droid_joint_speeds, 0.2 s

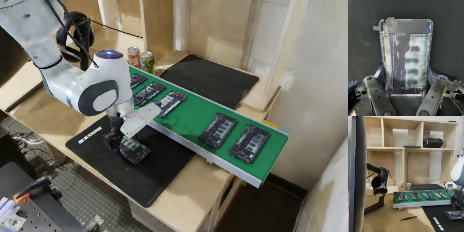R joints -3 19 2 -146 0 164 -91, 442 -10 20, -1 0 -100, 100 -3 -1, 76. Camera 102 -468 646, 60 44 -67, 59 -81 -1

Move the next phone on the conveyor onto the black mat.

[0.00, 0.03, 0.00, 0.01, 0.00, 0.02, 0.00, 0.59]
